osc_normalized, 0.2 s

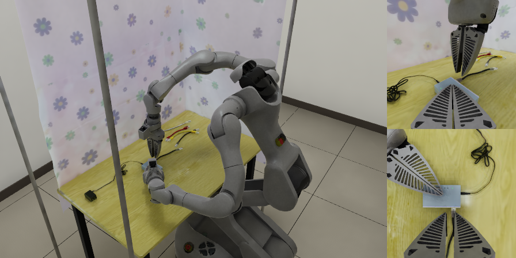R 445 134 56, 0 7 -100, 100 -3 -1, 15. L 416 197 39, 69 -63 -35, -67 -74 0, 0. Camera -584 1223 1241, 48 -67 -56, -82 -58 0

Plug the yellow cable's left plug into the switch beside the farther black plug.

[-0.004, -0.042, 0.182, 0.000, 0.000, 0.000, 0.76, -0.002, 0.000, 0.000, 0.000, 0.000, 0.000, 1.00]
